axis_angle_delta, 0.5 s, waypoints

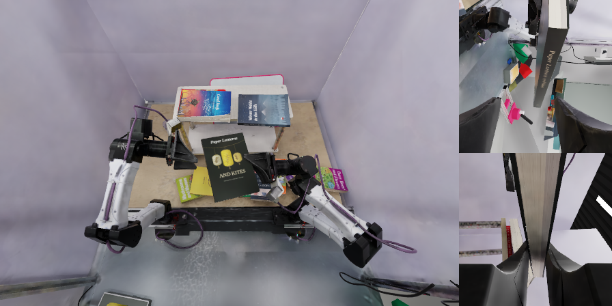R 126 -58 371, -12 98 18, -17 -19 97, 16. L 111 122 383, 2 -97 -23, -10 -23 97, 61. Camera -176 -3 952, 49 1 -87, 0 -100 -1

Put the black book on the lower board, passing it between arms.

right position: 0.0 0.0 0.0; rotation: -0.12 0.99 -0.12 0.2; gripper: 0.0
left position: -0.1 -0.3 1.5; rotation: -0.70 -0.45 -0.55 3.2; gripper: 6.2
